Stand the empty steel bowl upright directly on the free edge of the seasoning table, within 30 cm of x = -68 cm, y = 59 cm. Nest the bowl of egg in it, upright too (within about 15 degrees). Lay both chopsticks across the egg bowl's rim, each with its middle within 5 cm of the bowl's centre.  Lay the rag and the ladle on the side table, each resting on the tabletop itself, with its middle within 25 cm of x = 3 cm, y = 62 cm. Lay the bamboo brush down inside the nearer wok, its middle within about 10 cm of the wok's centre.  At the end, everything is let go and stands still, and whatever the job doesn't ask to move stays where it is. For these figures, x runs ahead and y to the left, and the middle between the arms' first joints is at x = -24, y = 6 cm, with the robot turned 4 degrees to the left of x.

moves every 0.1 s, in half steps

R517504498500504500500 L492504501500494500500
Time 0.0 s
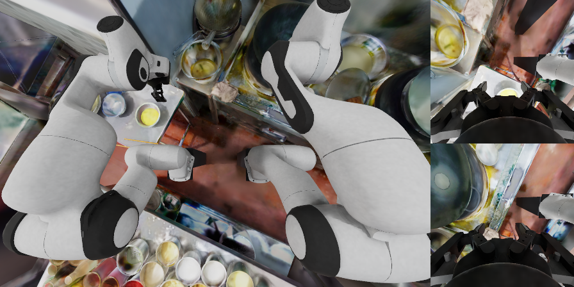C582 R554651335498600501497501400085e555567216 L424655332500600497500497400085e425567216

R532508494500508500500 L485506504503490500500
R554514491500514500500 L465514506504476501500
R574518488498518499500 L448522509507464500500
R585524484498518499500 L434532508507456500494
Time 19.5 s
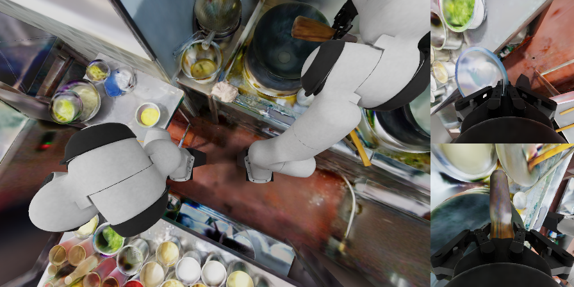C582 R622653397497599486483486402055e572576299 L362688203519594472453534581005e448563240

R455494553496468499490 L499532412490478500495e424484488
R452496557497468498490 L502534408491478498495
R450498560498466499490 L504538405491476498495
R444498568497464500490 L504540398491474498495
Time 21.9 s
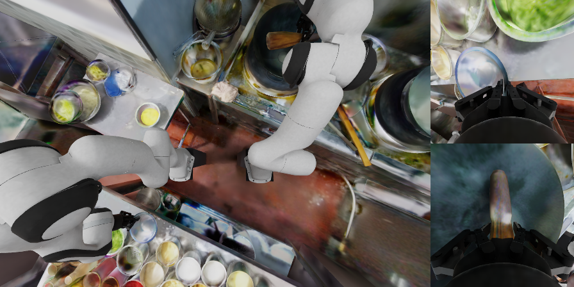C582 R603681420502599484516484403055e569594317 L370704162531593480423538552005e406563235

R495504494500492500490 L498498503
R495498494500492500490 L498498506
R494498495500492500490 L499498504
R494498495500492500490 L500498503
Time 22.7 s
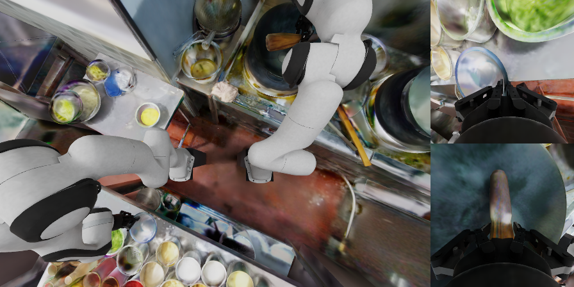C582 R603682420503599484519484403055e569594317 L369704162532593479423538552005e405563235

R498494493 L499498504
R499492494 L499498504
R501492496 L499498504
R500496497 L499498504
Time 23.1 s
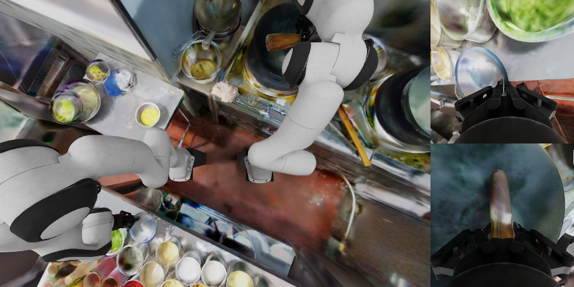C582 R602681420503599484519484403055e569593316 L369704162532593479423538552005e405563235

L499498504
L499498504
R502504501 L500498503
L500498503
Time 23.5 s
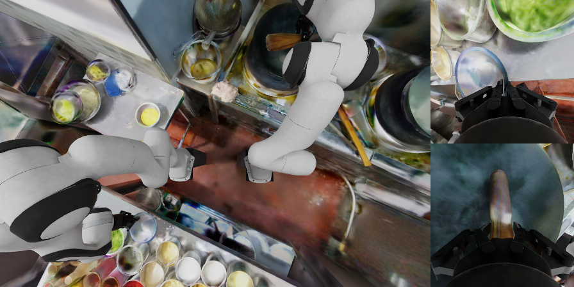C582 R602681419503599484519484403055e569592316 L369704162531593479423538552005e405563235

L500498503
L500498503
L500498503
L502498504
L502500504
L502500504
L503502502
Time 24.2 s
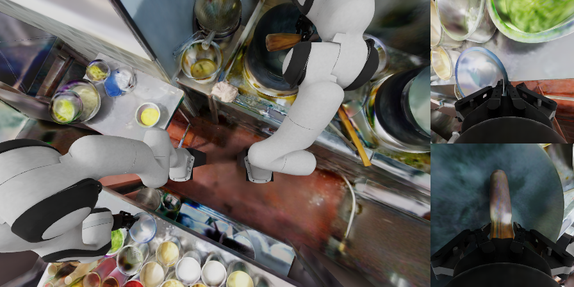C582 R602681419503599484519484403055e569592316 L369704162531593479423537552005e406563235

L503502502
L503502502
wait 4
R500516503 L496508489
R500532503 L493518480
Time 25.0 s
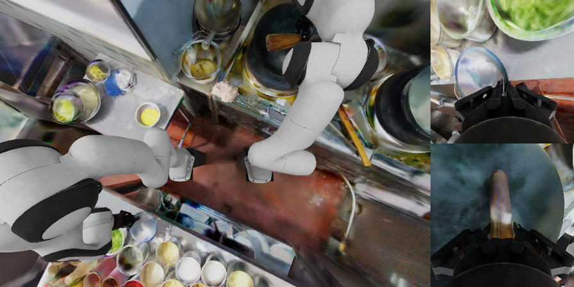C582 R602682419503599485519484403055e569593316 L369704162531593480423537551005e406563235

R500550503 L492532474
R500562500 L490546467
R498558499 L492552464495506496495
R496550495 L496556462495506494495
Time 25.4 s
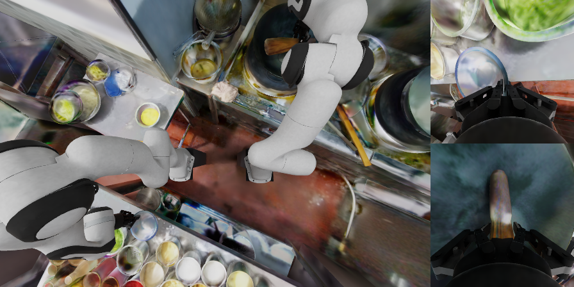C582 R603690420503599484520484403055e569595318 L368707163529594482421534550005e402564235

R496528495 L498546466495508494495
R496512495 L498534466495508494495
R499504494502500501531 L495522466496508495495
R499502494502500501531 L494516468495506496495
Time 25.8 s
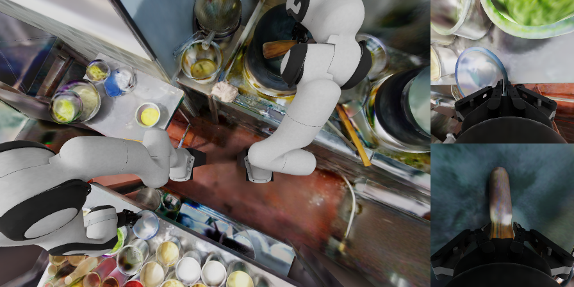C582 R603692420503599484520484403058e569596319 L369711162531593481421536551005e397566235

R499502494502500501531 L494512468497506498495
R499502492500500500523 L496514469497506498495
R497502490499500502511 L498514473498504496495
R497502490 L502514481498504496495
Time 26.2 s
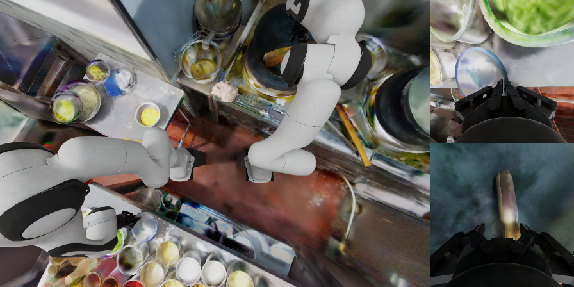C582 R603692420503599485520484403085e569596319 L368711159530593480422536552005e396566234

R496500492 L503514490
R496498495 L502510497
R498496496 L502504501
R497496498 L500498503
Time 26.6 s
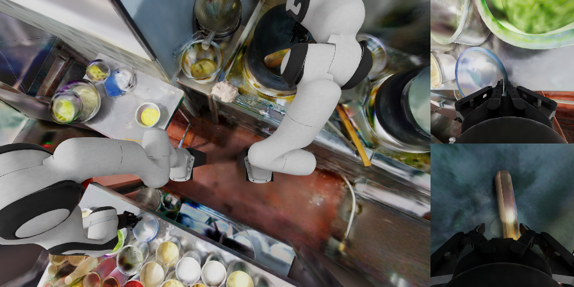C582 R603692420503599484520484403085e569596318 L368713158532592479424538552005e392568234

L500494503
L500492503
L499492504500498503530
L501492506502498501530
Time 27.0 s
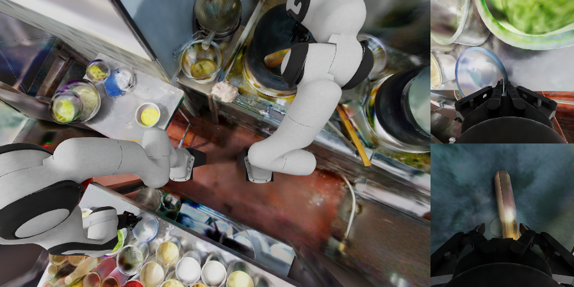C582 R603692419503599484520484403085e569595318 L368713158532592479424538552011e392568234

L501494506502498501530
L501494506502498501518
L502494507502500501506
L504494505
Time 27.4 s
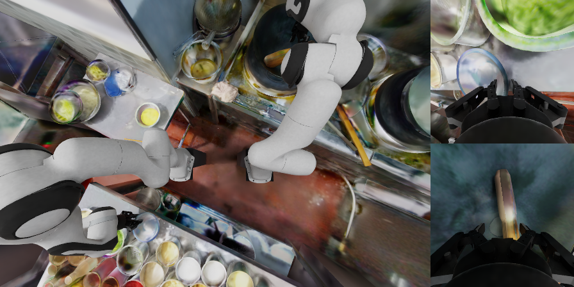C582 R602692419503599484520484403085e569595318 L367713158531593479423538552035e392568234

L504496505
L505498506
L507500508
L507502508
